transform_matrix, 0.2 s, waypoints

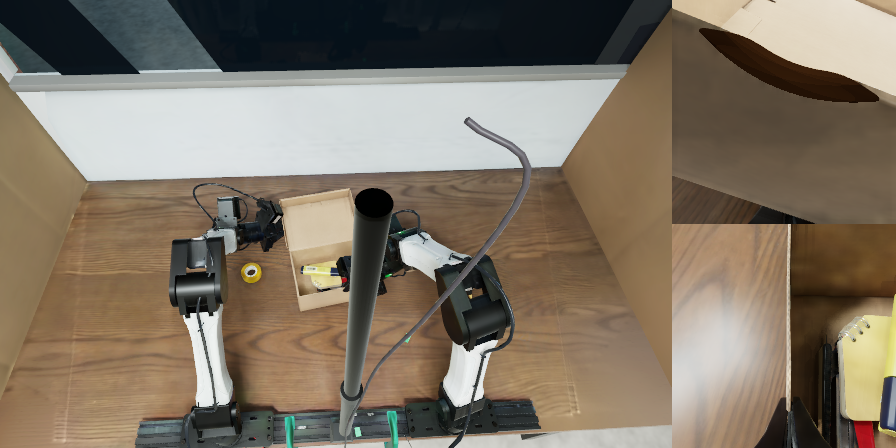R 303 -33 91, -13 72 -69, 98 18 0, 2. L 500 115 80, 30 -90 -32, -94 -34 9, 0. Camera -119 28 1008, 56 -4 -83, -5 -100 1
right matrix: -0.126 0.984 -0.128 0.303 0.674 0.180 0.717 -0.033 0.728 0.005 -0.686 0.091; gripper: 0.002
left matrix: 0.190 -0.935 0.299 0.500 -0.276 -0.343 -0.898 0.115 0.942 0.088 -0.323 0.080; gripper: 0.000

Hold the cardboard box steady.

right matrix: -0.128 0.983 -0.129 0.303 0.674 0.181 0.716 -0.033 0.727 0.005 -0.686 0.091; gripper: 0.000
left matrix: 0.120 -0.949 0.290 0.492 -0.295 -0.313 -0.903 0.114 0.948 0.022 -0.318 0.145
